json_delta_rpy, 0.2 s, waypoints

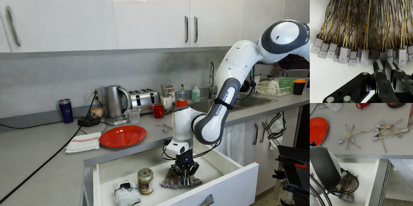R 569 159 -143, -7 10 -99, -83 -56 0, 11. Camera 368 707 383, 51 -83 -24, -86 -51 -7

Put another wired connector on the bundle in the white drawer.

{"arm": {"position": {"x": 0.1, "y": 0.0, "z": 0.0}, "rotation": {"roll": 0.0, "pitch": 0.1, "yaw": 0.0}, "grip": 0.03}}
